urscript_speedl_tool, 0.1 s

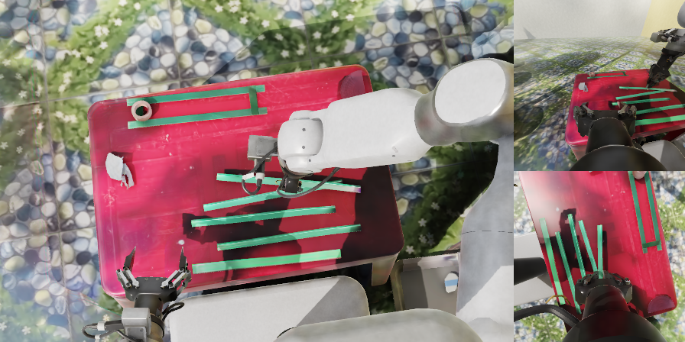R 63 1325 298, -5 100 0, 8 1 100, 13. L -186 1252 149, 2 60 80, 100 -2 -1, 88. Camera 1357, 0 97 23, 100 0 0

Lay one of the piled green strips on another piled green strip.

speedl(in_tool([0.031, -0.001, 0.021, 0.05, -0.03, -0.40]), a=5) # right
rq_move(255) # right
speedl(in_tool([0.000, 0.000, 0.000, 0.00, 0.00, 0.00]), a=5) # left
rq_move(0) # left
